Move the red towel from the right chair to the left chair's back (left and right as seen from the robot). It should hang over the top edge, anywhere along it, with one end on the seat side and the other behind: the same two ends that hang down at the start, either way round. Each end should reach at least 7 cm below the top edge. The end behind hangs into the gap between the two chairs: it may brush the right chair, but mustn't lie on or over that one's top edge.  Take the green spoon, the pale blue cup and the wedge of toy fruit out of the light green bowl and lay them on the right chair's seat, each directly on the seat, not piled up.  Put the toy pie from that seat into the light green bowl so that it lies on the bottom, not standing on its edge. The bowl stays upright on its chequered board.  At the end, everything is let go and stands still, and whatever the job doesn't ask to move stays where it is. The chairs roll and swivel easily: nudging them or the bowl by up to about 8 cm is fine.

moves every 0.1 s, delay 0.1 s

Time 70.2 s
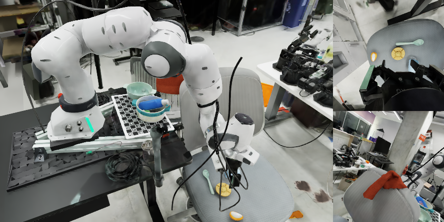C539 R571728408497600496486503599089e504574411

R502496505504492497500
R504498497502496497500
R505499495501498497500
R506499494501499497500
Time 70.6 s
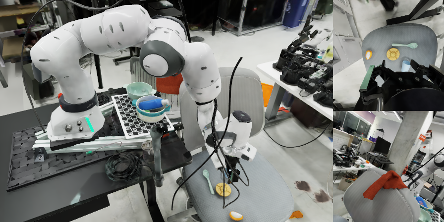C539 R570727411497600499477500597089e503572409

R506500495501500497500
R505500495
R503500496
R502501499
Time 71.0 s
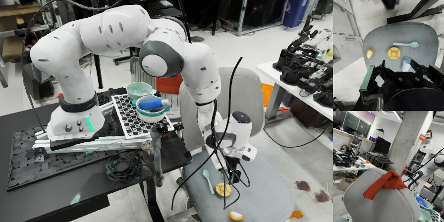C539 R571727410499600500477500597089e503571409

hold
R501501502
R500502502
hold
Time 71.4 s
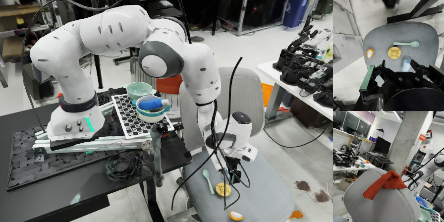C539 R571727410500600500477500597089e503571408

hold
hold
hold
hold
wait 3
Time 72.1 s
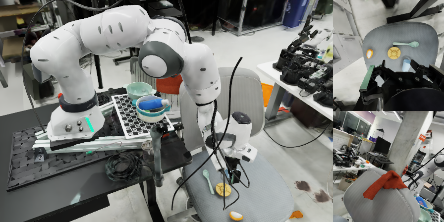C539 R571727410500600501477499597089e503572408

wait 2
R502500499
R502500499
R502500499
R502502499500506500500
R502505499500512500500
R501510499499522500500
R501514499499531500500
R501517500498536500500
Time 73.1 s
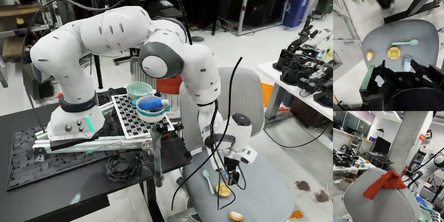C539 R571728410500600502490498600089e503573409

R502519500498539500500
R503519500498540500500
R503519499499540500500
R503518499499540500500
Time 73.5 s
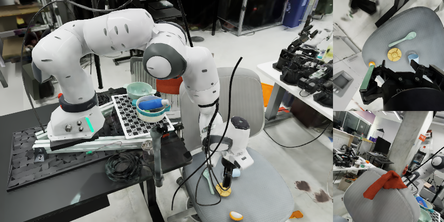C539 R570733411500600501528499596089e504577414

R503518498499541500500
R503518498499541500500
R503519499498541500500
R503519499498541500500
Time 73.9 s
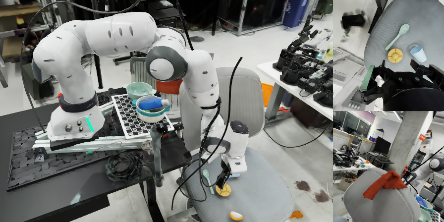C539 R571738411500600502564499577089e505581418

R502519499499541501500
R502519500499538501500
R502518499499536501500
R501517499499529501500
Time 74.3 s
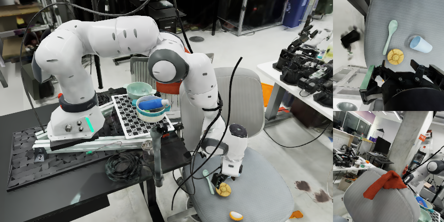C539 R572743411501600501589499546089e505586422

R500517500499522501500
R500520500500514502500
R499523500500509502500
R499526500500505502500
